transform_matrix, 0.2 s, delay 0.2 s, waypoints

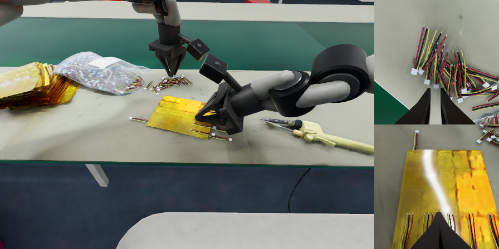R 366 27 14, 21 76 -62, 97 -26 0, 0. L 552 103 21, 0 -1 -100, -82 58 -1, 11. Base. Camera 62 59 302, 70 0 -72, 1 -100 1
right matrix: 0.157 0.965 0.208 0.366 0.597 -0.260 0.759 0.027 0.787 0.005 -0.617 0.014; gripper: 0.000
left matrix: -0.575 -0.818 0.003 0.552 -0.818 0.575 -0.008 0.103 0.005 -0.007 -1.000 0.021; gripper: 0.011
base: 0.000 0.000 0.000

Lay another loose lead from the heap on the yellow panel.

right matrix: 0.150 0.966 0.209 0.366 0.601 -0.257 0.757 0.027 0.785 0.012 -0.619 0.015
left matrix: -0.573 -0.819 0.002 0.553 -0.819 0.573 0.005 0.104 -0.005 0.001 -1.000 0.018
base: 0.000 0.000 0.001
